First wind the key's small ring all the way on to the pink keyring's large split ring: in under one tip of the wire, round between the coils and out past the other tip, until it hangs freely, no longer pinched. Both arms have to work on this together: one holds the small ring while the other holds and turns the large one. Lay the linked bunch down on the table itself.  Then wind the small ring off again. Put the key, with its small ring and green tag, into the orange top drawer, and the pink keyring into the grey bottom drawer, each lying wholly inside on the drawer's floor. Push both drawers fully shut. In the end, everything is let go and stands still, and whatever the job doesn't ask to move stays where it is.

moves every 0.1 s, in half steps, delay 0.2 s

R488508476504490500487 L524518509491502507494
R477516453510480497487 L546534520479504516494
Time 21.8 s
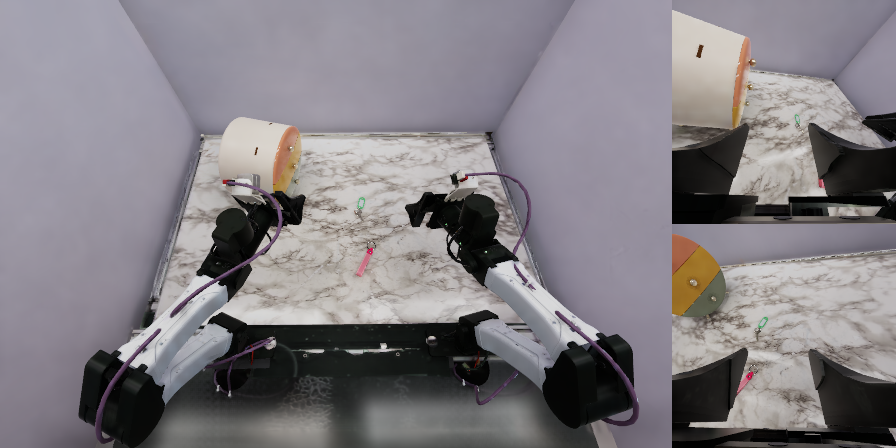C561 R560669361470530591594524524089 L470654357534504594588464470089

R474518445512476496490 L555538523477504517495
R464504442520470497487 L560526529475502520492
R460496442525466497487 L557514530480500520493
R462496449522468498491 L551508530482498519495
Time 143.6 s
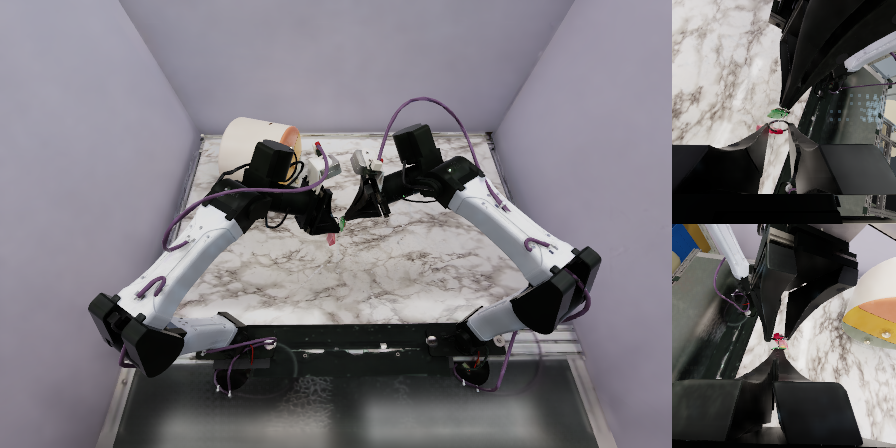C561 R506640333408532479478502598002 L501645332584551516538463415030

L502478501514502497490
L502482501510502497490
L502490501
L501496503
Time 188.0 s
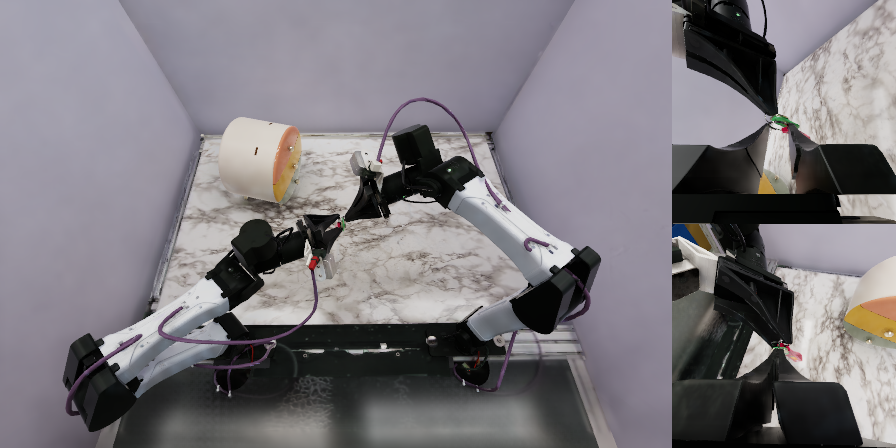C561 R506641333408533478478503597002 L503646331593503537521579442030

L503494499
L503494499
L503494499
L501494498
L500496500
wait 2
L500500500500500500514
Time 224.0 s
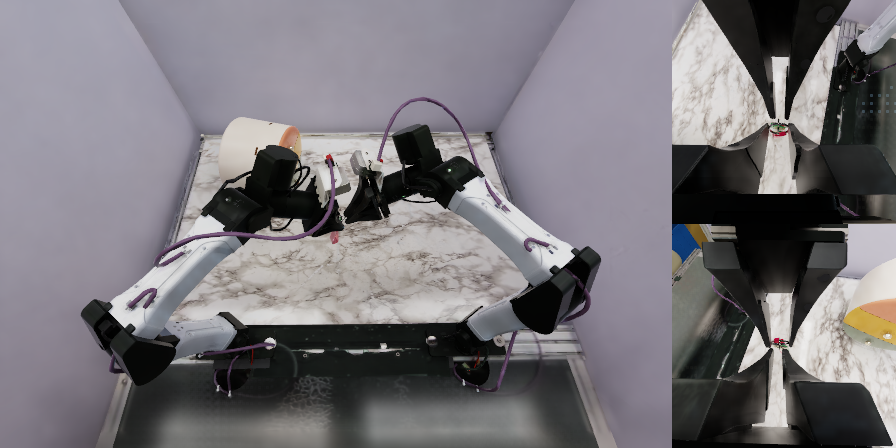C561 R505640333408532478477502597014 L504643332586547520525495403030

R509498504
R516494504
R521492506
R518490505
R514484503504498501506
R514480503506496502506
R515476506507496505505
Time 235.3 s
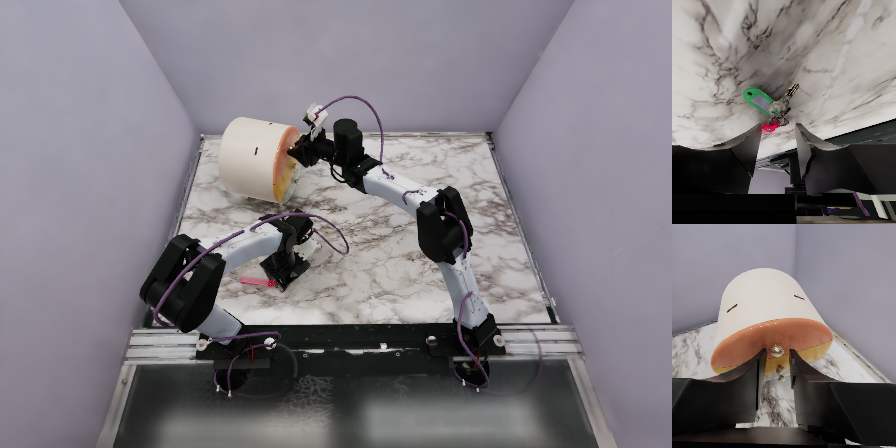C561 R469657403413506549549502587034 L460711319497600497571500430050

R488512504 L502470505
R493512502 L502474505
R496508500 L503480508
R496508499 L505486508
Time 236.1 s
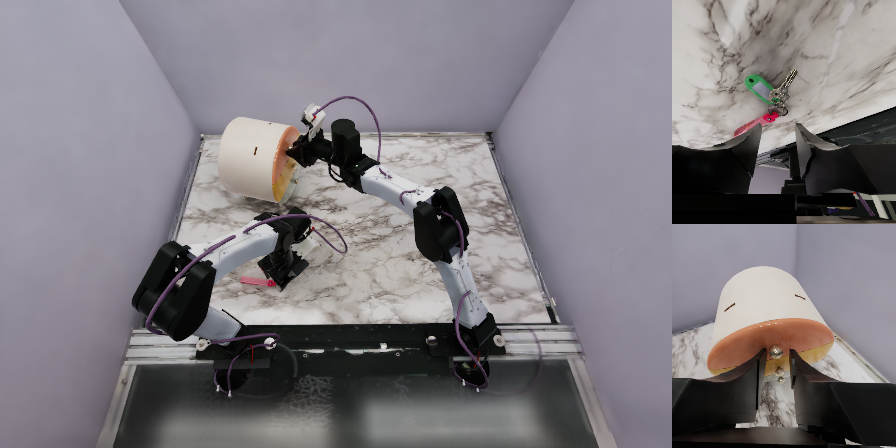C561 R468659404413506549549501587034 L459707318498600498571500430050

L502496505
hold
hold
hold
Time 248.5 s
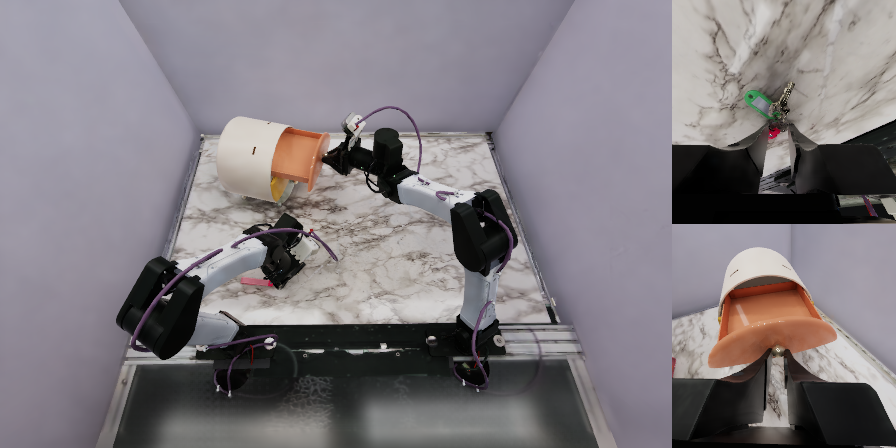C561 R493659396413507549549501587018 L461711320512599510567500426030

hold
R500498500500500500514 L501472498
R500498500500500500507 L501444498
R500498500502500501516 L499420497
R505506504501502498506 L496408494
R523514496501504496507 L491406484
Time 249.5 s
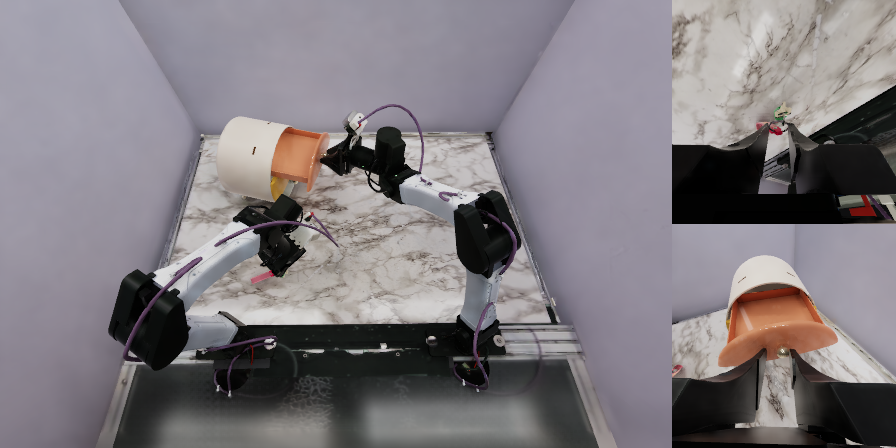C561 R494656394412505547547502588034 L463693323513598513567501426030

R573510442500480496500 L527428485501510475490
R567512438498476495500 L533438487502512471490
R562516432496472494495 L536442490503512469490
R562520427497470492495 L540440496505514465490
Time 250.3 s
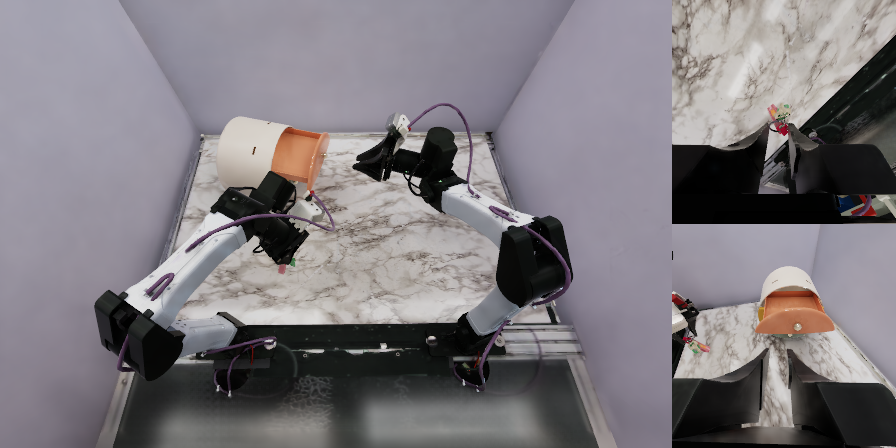C561 R515644378405500530530497595026 L471674325534593516562490422030

R559548428483470489500 L545436504510514463490
R547544445484478492500 L537446503509512469490
R534538432486474492493 L541442505511512466490
R524542421483468494493 L547436505512514462490
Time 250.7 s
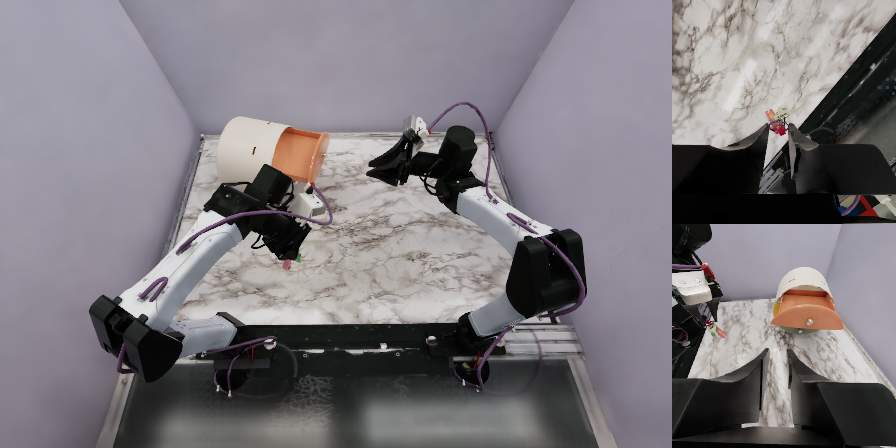C561 R523642370402501518518496598026 L475668325545588516559484421030

R524546419479468492495 L550430508515514461490
R512542413479468494500 L555422512518514458490
R498538409480466497500 L555422512516514457490
R484538402480464497500 L555420512517514455490
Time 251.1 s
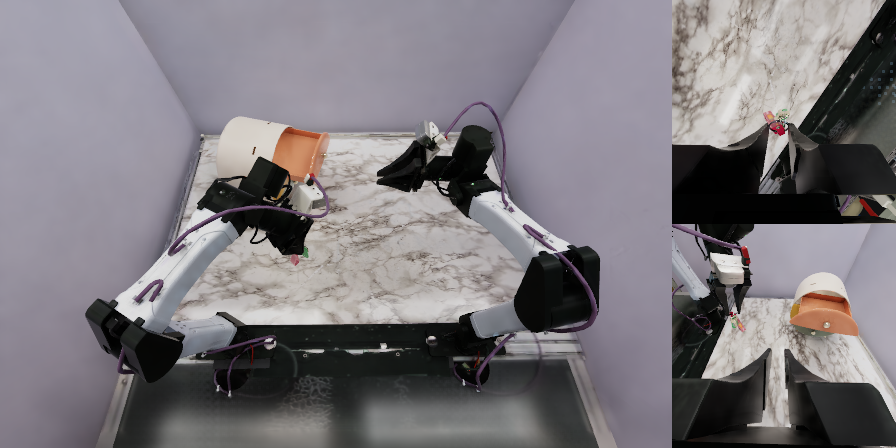C561 R526638359400501504504493600020 L480662326556582516554479418030

R486544430478474496500 L544434508514512463490
R475542431478474496500 L548432510514510463490
R471542431478474496500 L552428509512510462490
R471544440476478495500 L550430508513510466490
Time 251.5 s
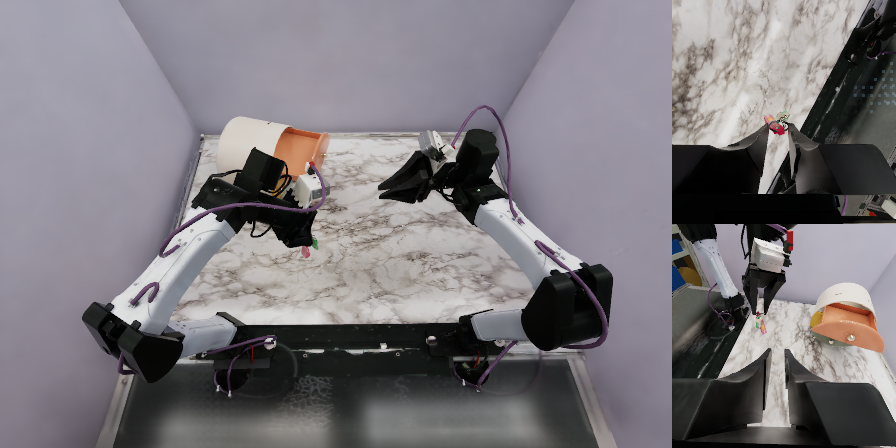C561 R525635347401501489489492599020 L486655328567572517547476415030

R464542454479484494500 L556436511511510470490
R459540474481494495500 L558446509509508476490
R464544488481498493500 L549462506505508481490
R463546497481502493500 L548468508504506484490
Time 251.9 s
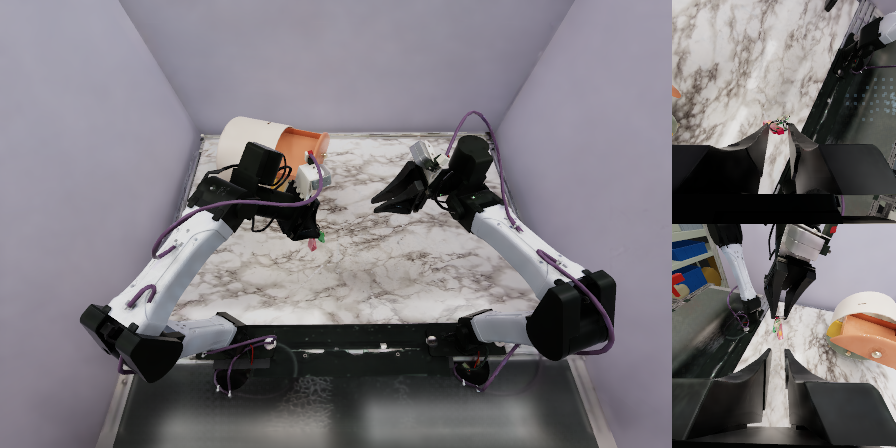C561 R521635337403500477477493597020 L491648330575564519543475414030

R465546508481508493500 L544470508505504487490
R462546511481508493500 L544470508506504489490
R465548512479508492500 L538474508506504489490
R476552519480510490500 L530476511507502492490
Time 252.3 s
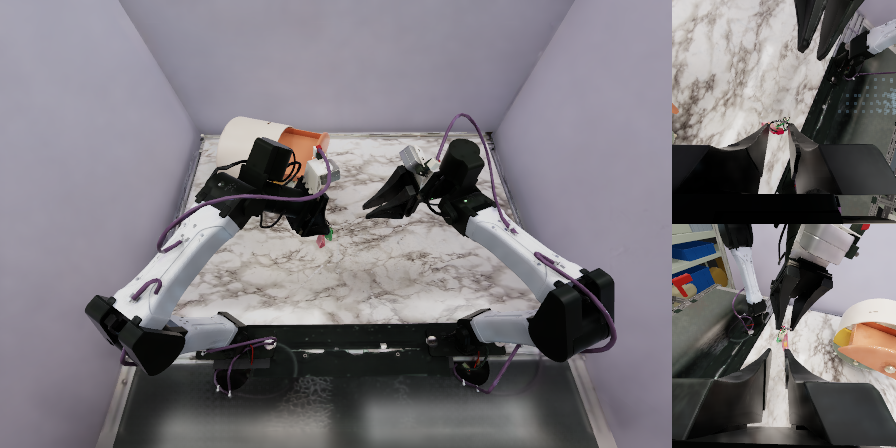C561 R516634333404499473473492596020 L496646331577561517541473413030

R485556522478510490500 L525480512507500492490
R489558524478510490500 L528478511507500494490
R490558522478508490500 L528478511507502494490
R490558522478508490500 L529478513507500494490
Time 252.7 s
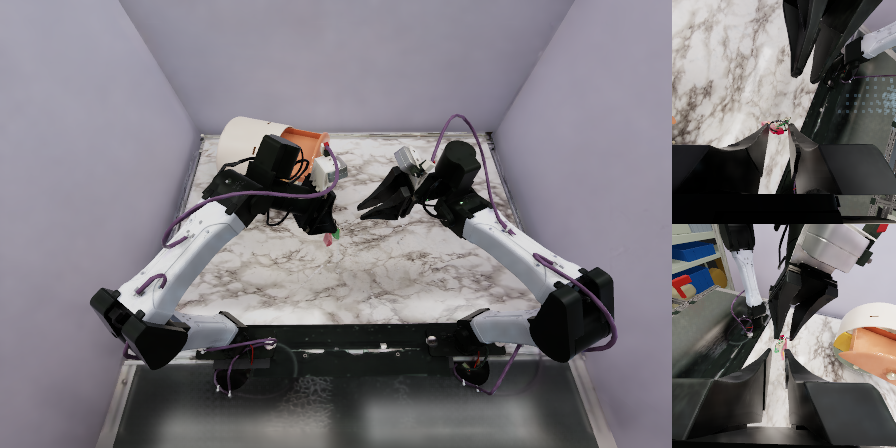C561 R514633332404499474474492596020 L500645331578560516540472413030

R490558520480508490500 L525482512507500494490
R491554518480506490500 L519484507507500494490
R494542511484504492500 L514484508507500492490
R496520505491502495500 L512482509507500492490
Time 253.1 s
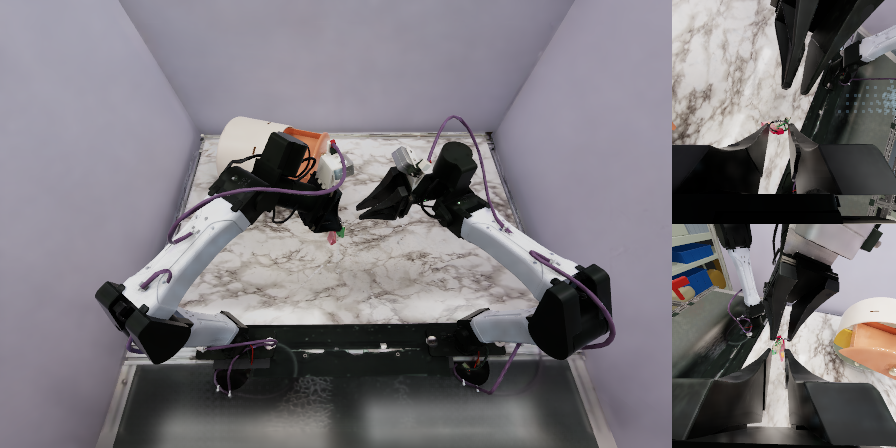C561 R513636334403500476476496597020 L502644332578561516540472413030

R499504497 L512482509507502492490
R501498496 L511484506507502492490
R501496496 L509484505507502494490
R501494498 L507488503506502496490
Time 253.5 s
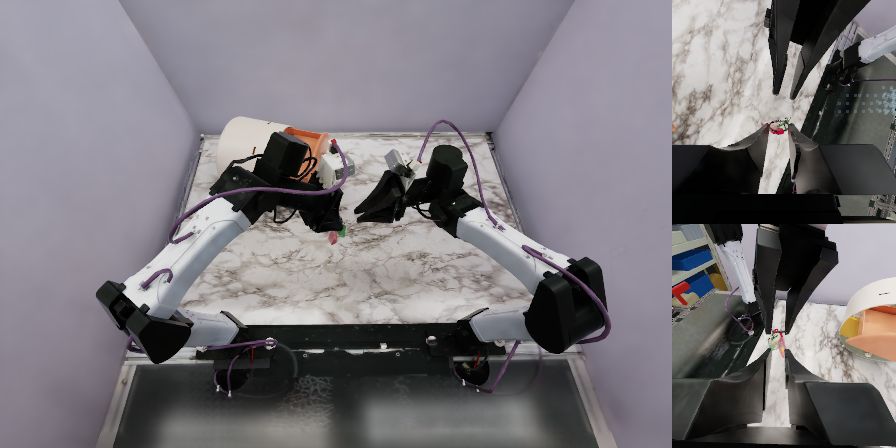C561 R512641335403502478478504597020 L503644332578560517540472413030

R501492498 L504492500
R501492498 L503494497
R501492498 L501498498
R501492498
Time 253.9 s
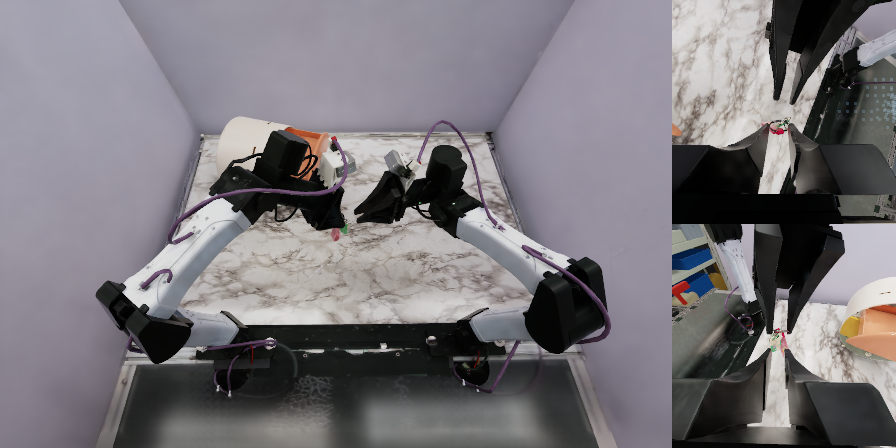C561 R512641335403502478478504597020 L504642333579558518539474412030

R501492498
R501492498
R492492493501500503495
R485490488501500503495
R485490488
R487492489
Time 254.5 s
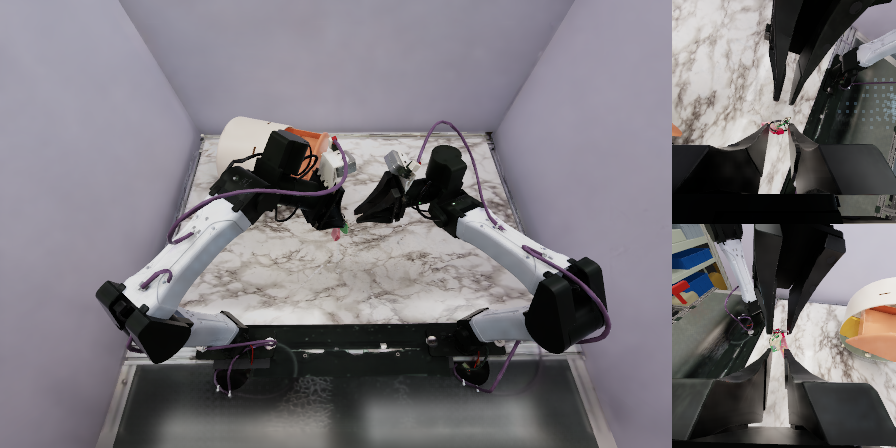C561 R512641335403502477477503597017 L504642333580558518539474412030

R488492493
R489492494
R487494495
R488494498
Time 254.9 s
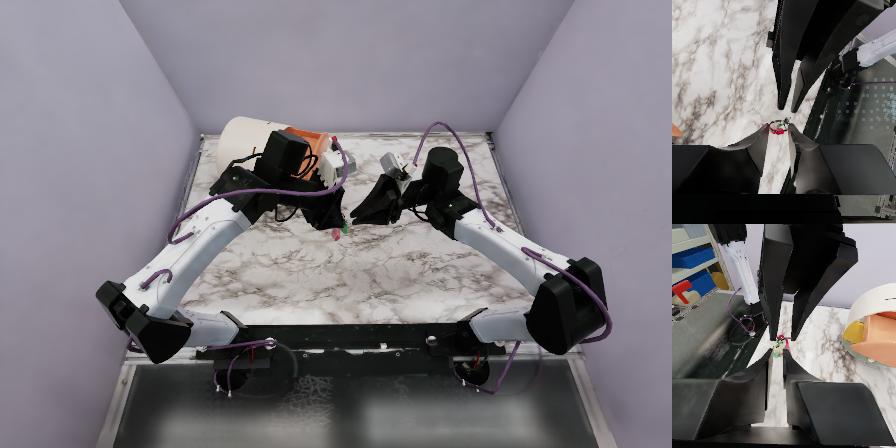C561 R510640333403501476476502597015 L504642333580558518539474412030

R487494499
R487494499
R490494503
R492494503
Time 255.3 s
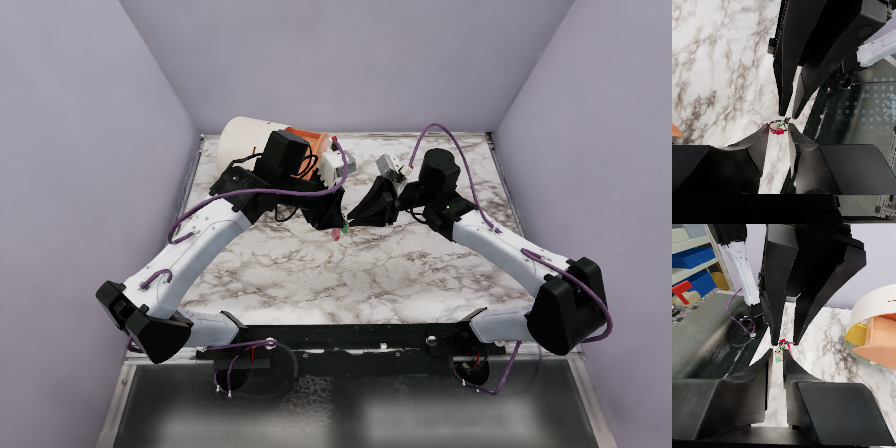C561 R508640332403502476476503597015 L504642333580558518539474412030

R496494505
R496494505
R498494506
R498494506
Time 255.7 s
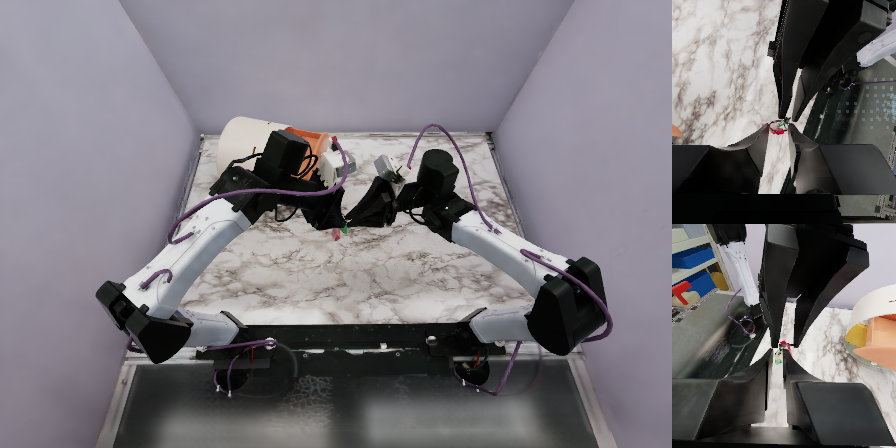C561 R507640331403502476476503597015 L504642333580558518539474412030

R499496504
R499496504
R499496504
R499498504
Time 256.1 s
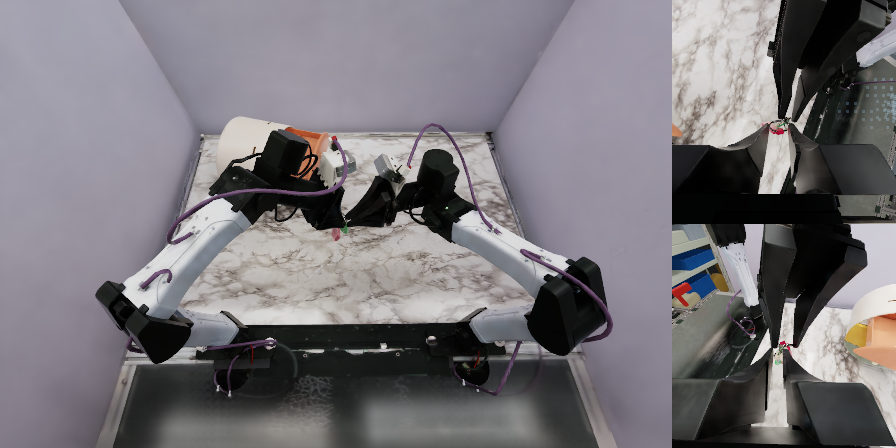C561 R507640332403501476476504597015 L504642333580558518539474412030

R499498504
hold
hold
hold
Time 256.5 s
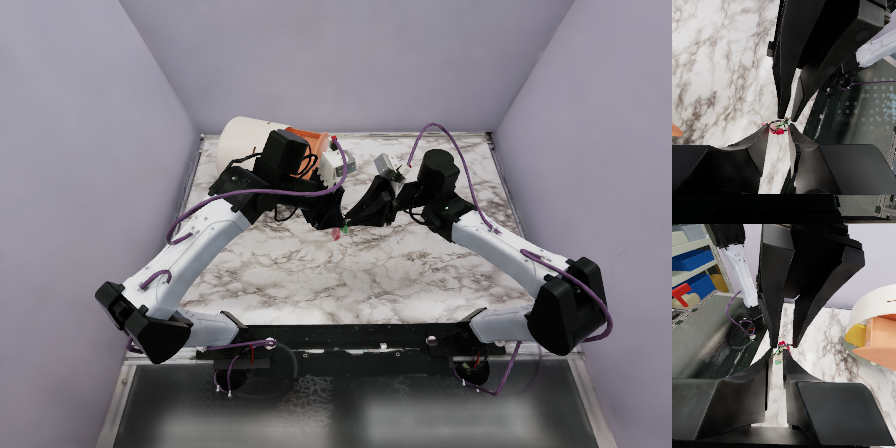C561 R507640332403501477477503597015 L504641333580557518539474411030

hold
L500504500
R498498499
R496496499
R498496499
R498496499
R498496499
R498496499
R498496499
R498496499
R498496499
R498496499
R498496499
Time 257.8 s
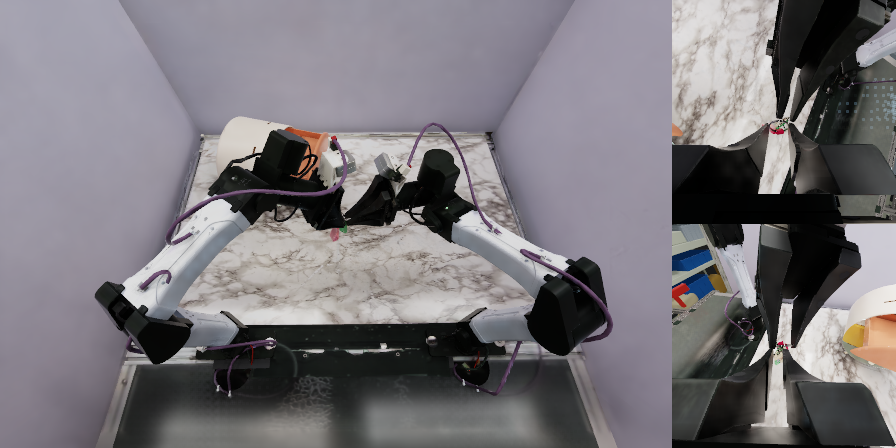C561 R507640332403501478478503597015 L504642333580558518539474411030

R498496499
R498496499
R498496499
R498496499
R500496500
R500496500
R498494499
R498492499 L502504501
R498492499
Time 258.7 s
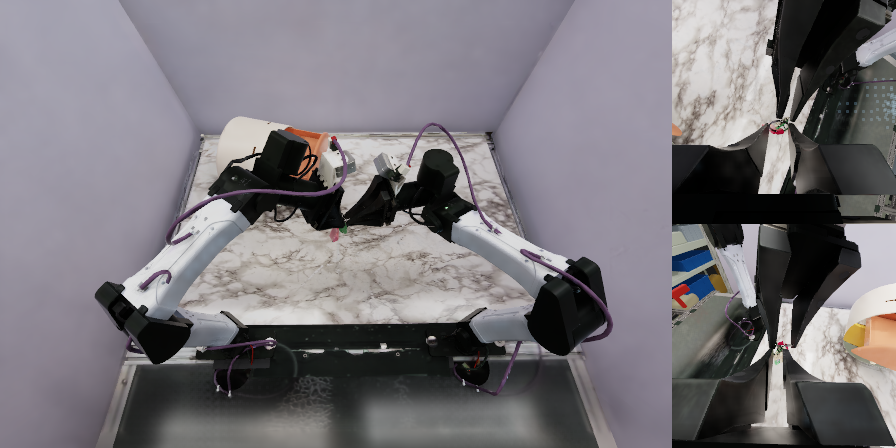C561 R507640332403501478478504597015 L504642333580558518539474412030

R499492497
R499492497
R499492497
R499492497
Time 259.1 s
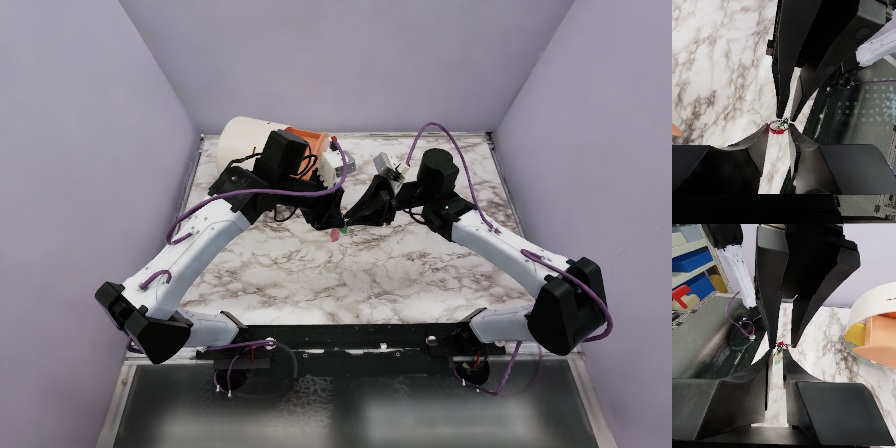C561 R507639332403502478478504597015 L504641333580558518539474411030

R498492499
R498492499
R498494499
R498494499
R498494499 L500504500
R499494497 L500504500
R499496497 L500504500
R499496497 L500506500
L502506501
L502506501
L502506501
L502506501
R500496500 L502506501
R501496498504500501495 L502506501
R500496500504500501495 L502506501
R501496498502498501494 L502506501
R501496496502498501495 L502506501
R501496496500498500495 L502506501
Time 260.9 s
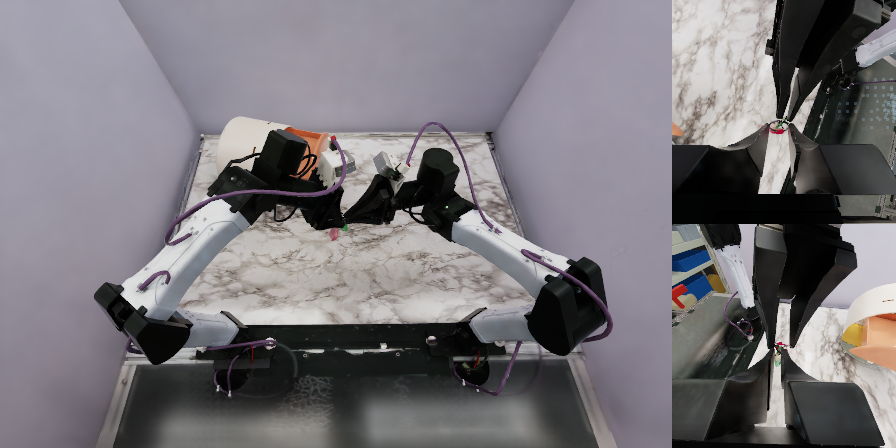C561 R506639333402502479479503598011 L504641333580557518539474411030

R501498496500498500495 L501506503
R501498496 L501508503
R502500494 L503506503
R502506494494498498500 L503504503
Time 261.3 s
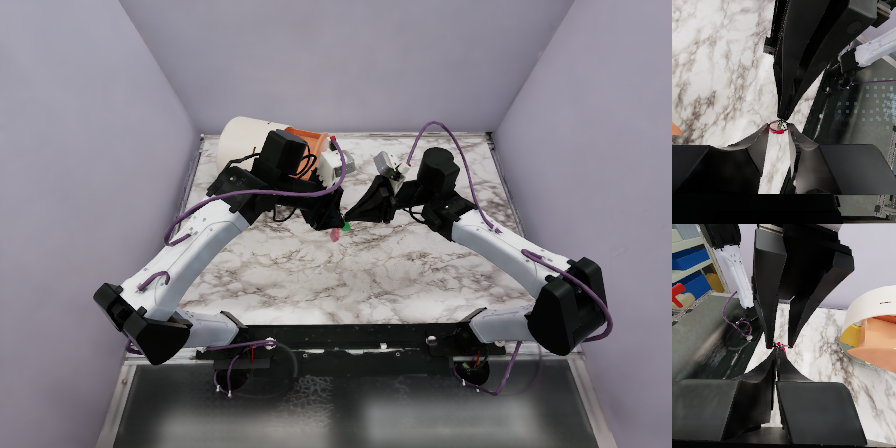C561 R506638333402501479479501598003 L504641332580557518539474411030

R502506494494498498506 L503504503
R502506494494498498500 L502506505
R502506494 L503504503
R502506494 L503504503
R502506494 L502504505
R502506494 L503504503
R502506494 L503504503
R502506494 L503504503
R502506494 L502504505
R501506496 L502504505
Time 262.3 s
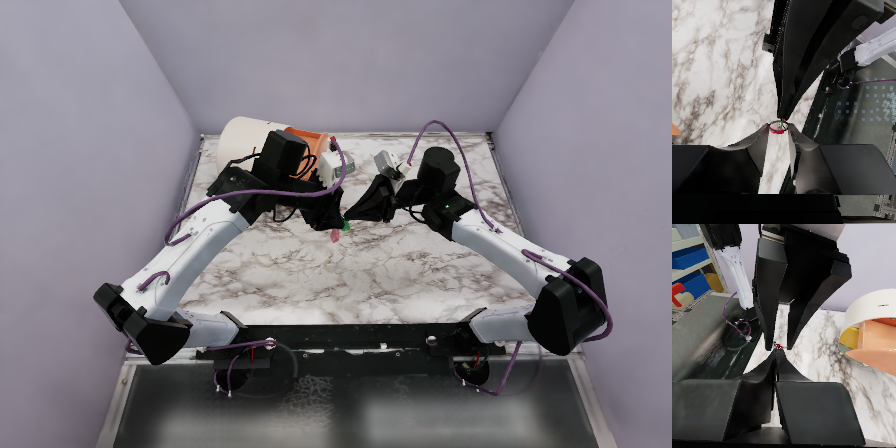C561 R506638333402501479479501598003 L504641332580557518538474411030

R501506496 L502504505
R501506496 L502504505
R501506496 L502504505
R501506496 L502504505
R501506496498498499514 L502504505
R501506496498498499513 L502504505
R501506496498498499511 L502504505
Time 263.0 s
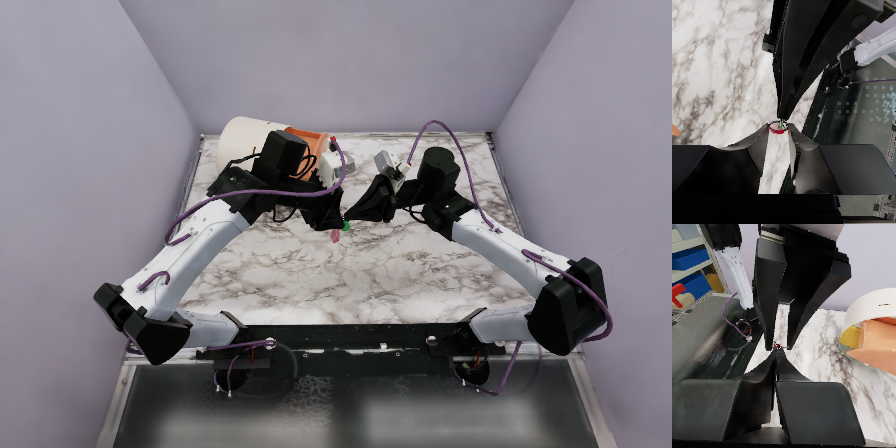C561 R506638333402501479479501598004 L504641332580557517538473411030

R504510506 L499492504
R505512515495508496500 L495482502505498498490
R506514517493508495500 L492482499
R504514517493508495500 L491484496
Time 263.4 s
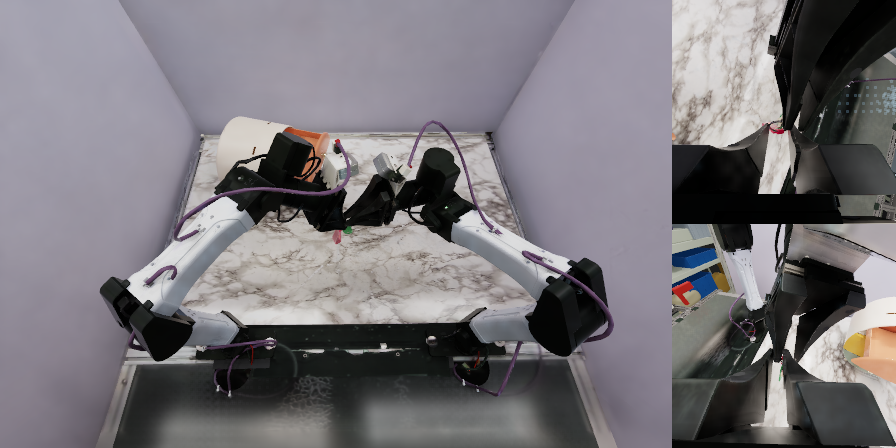C561 R505637330403500474474499597016 L505644333580558516538473411030

R504514512493506495500 L491484496
R502514511495506496500 L493484497
R502512511497506497500 L493484495
R501510509 L496486494
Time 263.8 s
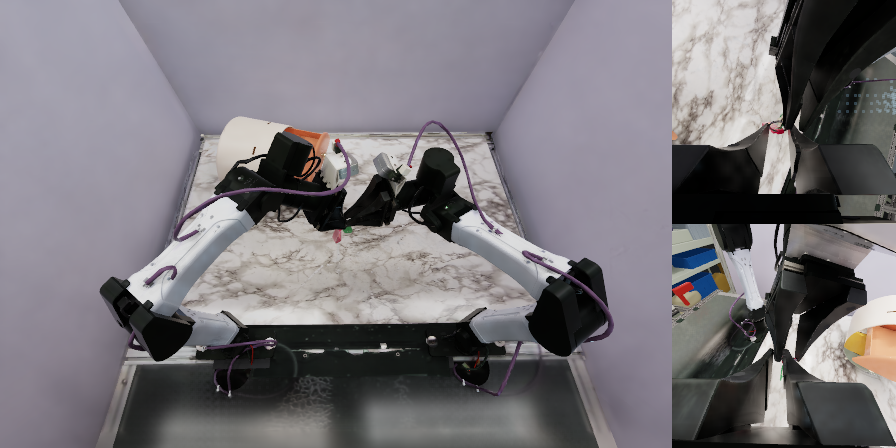C561 R506637330403500474474500597016 L505644333579558517538473411030

R500506506 L497490497
R500506504 L499490497
R499504502 L500492500
R498504499 L503494499
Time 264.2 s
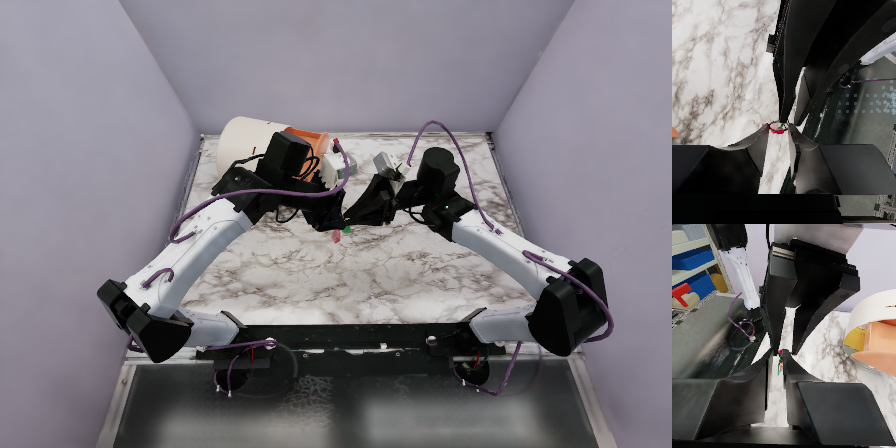C561 R506638331403501476476502597016 L504643333579559517539474412030

R498504499 L502494501
L502496501
L502496501
L502496501
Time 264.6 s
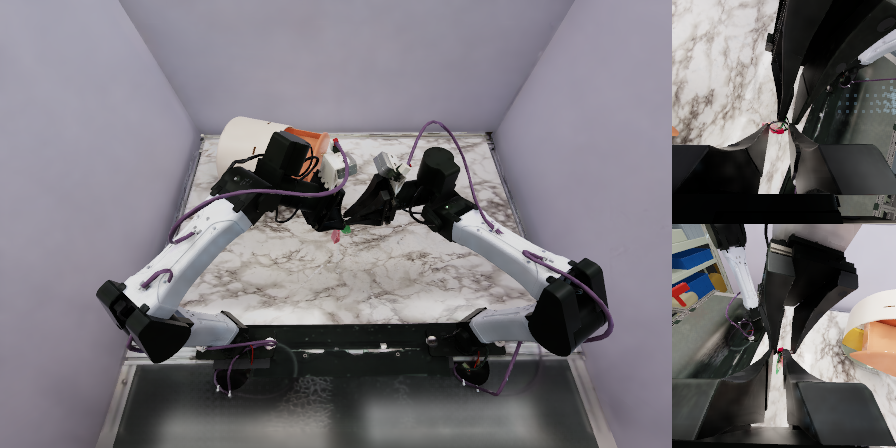C561 R506638331403501477477501597016 L504643332579559517539474412030

L502496501
L502496501
L502496501
L502496501
L502496501
R502506501498500499495 L502496501
R502508501498500499495 L502496501
R503508499 L502496501
R501508496 L502496501
R501508496 L502496501
R501508496 L502496501
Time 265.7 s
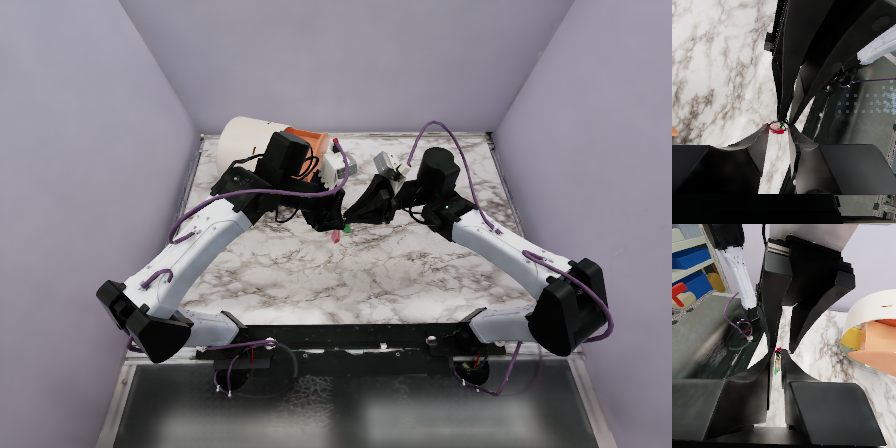C561 R506638332403501478478501597012 L504643332579559517539474412030

R501508496 L502496501
R501508496 L502496501
R501508496 L502496501
R501508496 L502496501
R501508496 L502496501
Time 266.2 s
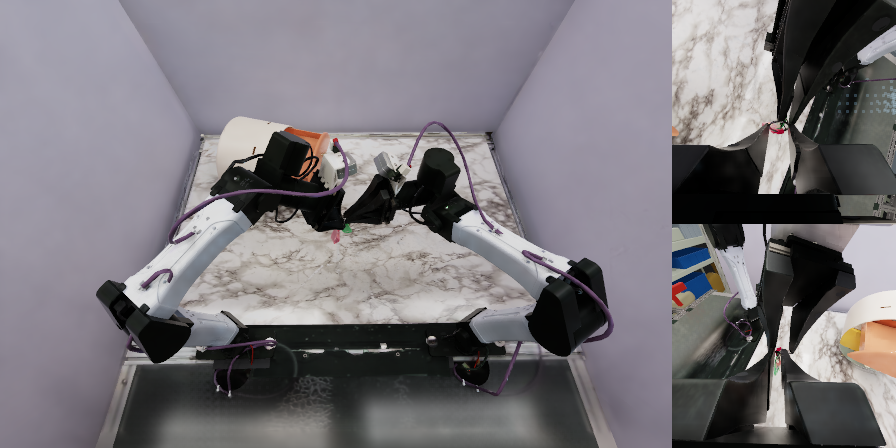C561 R506638332403501478478500597012 L504643332579559517539474412030

R501508496 L502496501
R501508496 L502496501
R501506498 L502496501
R501506498
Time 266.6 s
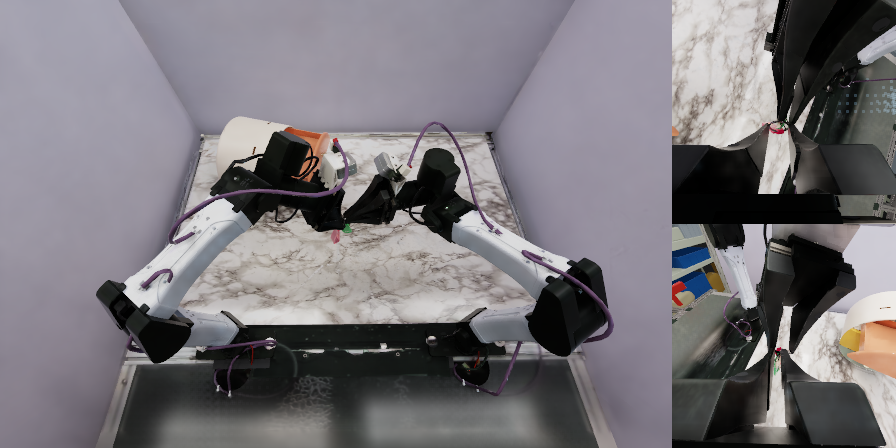C561 R506638332403501477477499597012 L504643332579559517539474412030

R501506498 L502496501
R501506498 L502496501
R501506498
R501504498
R501504498
R501504498
R501504498
R501504498
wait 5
R504502500
R506500500
R506500500
R506502502
R506502502
R503502503
R503502503
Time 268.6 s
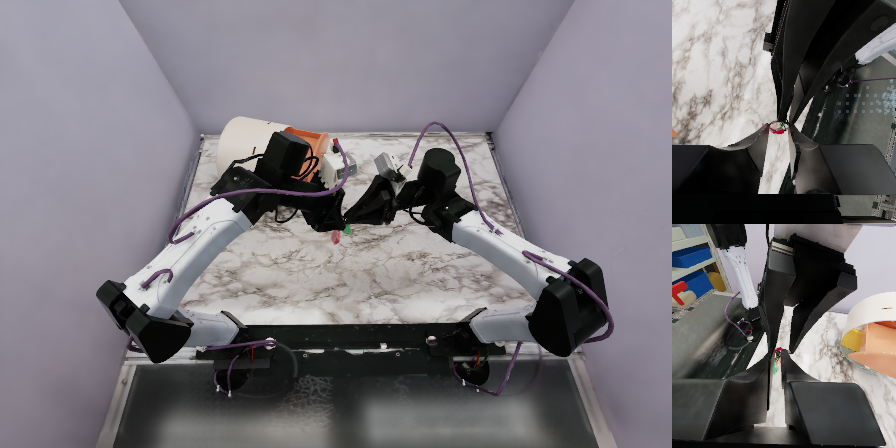C561 R506638331403500477477499597012 L504643332580558516538473411030

R503502503
R503502503
R503502503
R503502503
R503502503
R503502503
R503502503
R503502503
R503502503498500499495
R504502501498500499495
R504502501498500499495
R502502501498500499496
R496492500 L500510494
R492482499509498505500 L499520491492500503490
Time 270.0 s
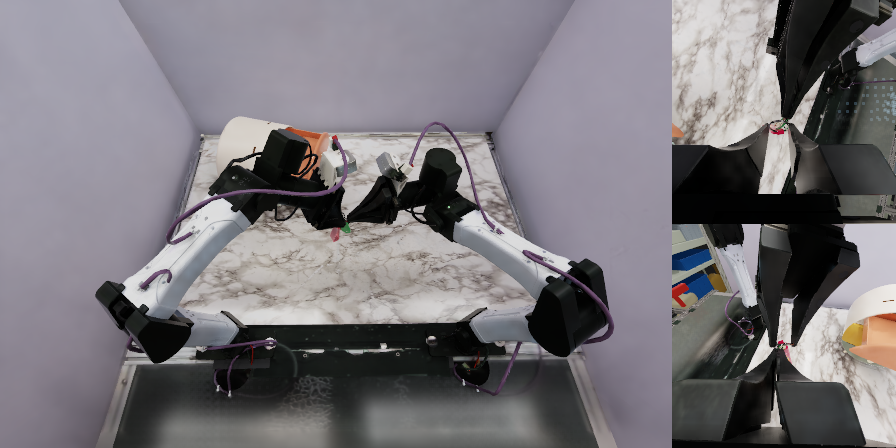C561 R508640332402502478478504597001 L504641333580557519538475411030

R492468503516500508500 L492544482483500511490
R494462504520500510500 L488556481477498515490
R495462507520502510506 L488556481477498515490
R497462507518502509500 L487554482477498515490
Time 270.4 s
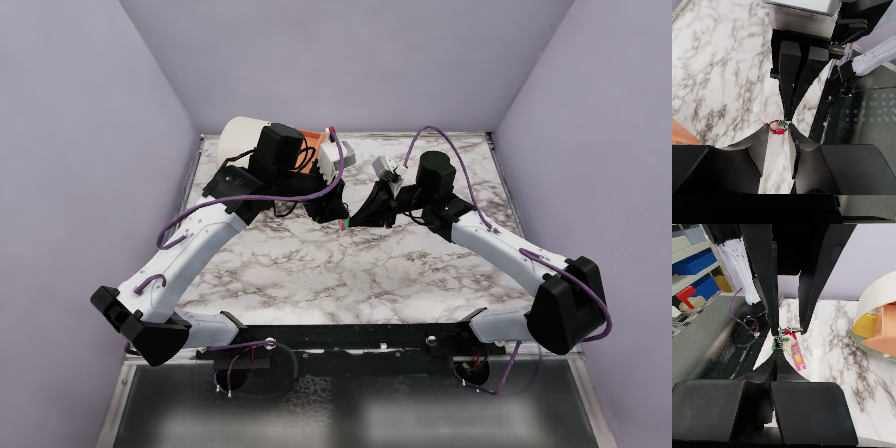C561 R508643331403504477477511597000 L506635335583550522536480409030

R497466507518502509500 L489546485481498512490
R498474506514502508500 L493532491488498510490
R500484504511502506500 L497520497492500505490
R499488502507502505500 L499512502
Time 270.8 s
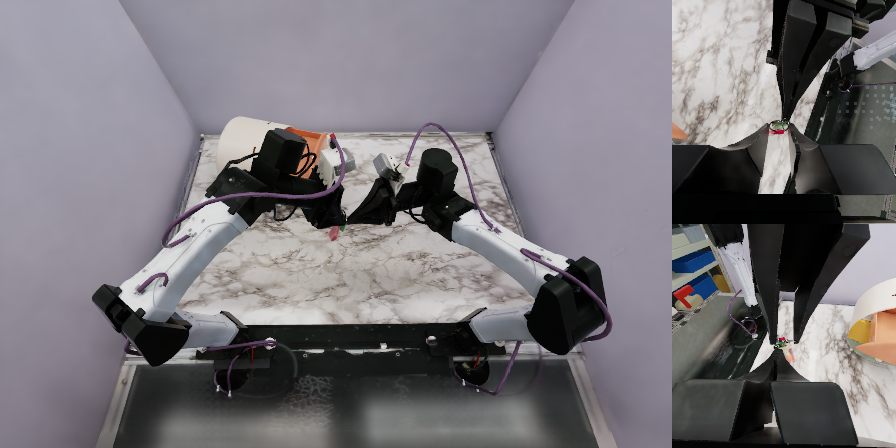C561 R507641332403502477477506597000 L504640333581555519538475411030

R500490500 L500506504
R503494499 L503502503
L502496501
R501504498 L502494501
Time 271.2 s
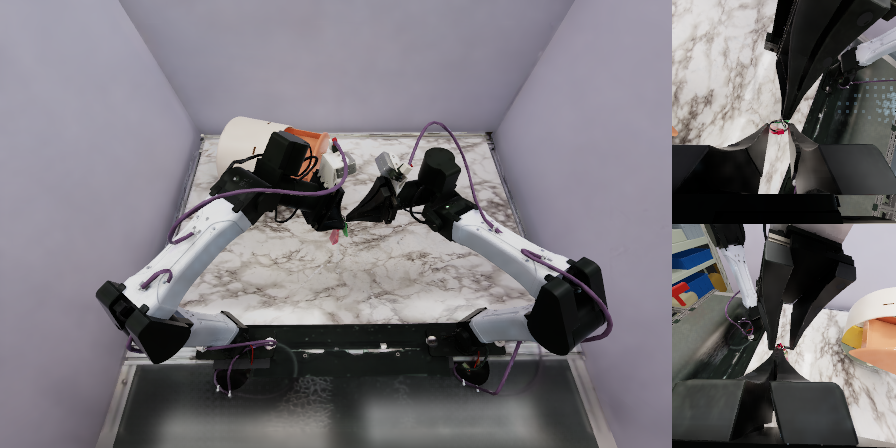C561 R507639332403501477477501597000 L504643333580558517539473412030

R500508500495500496500 L502494501
R500508500495500496500 L502494501
R500508500495500496500 L502494501
R500508500 L499494502
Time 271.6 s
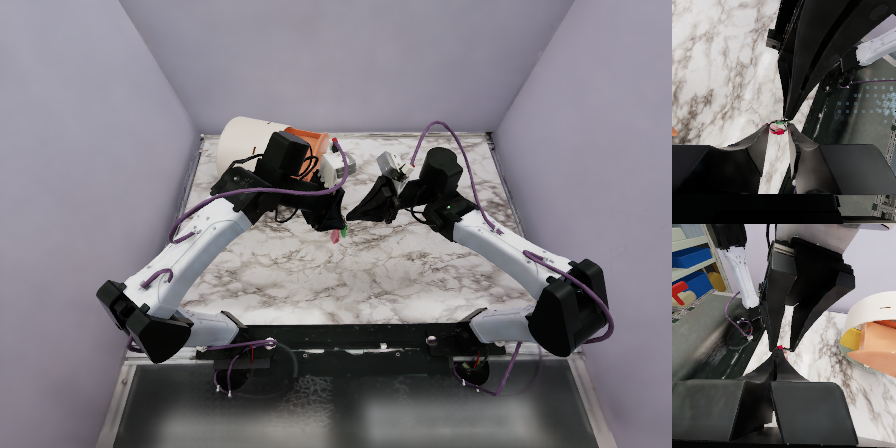C561 R507638332403500477477500597000 L504643333579558517539473412030

R499506502 L502494501
L502494501
L502494501
L500494500
